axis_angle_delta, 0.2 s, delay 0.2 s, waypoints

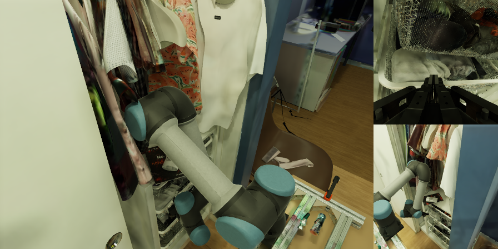R 383 22 -197, 80 -41 -44, -27 -90 34, 1. Camera -105 535 846, 49 -60 -63, -77 -64 0

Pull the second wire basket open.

position: 0.7 -0.9 -2.5; rotation: 0.91 -0.20 -0.37 8.9; gripper: 0.0
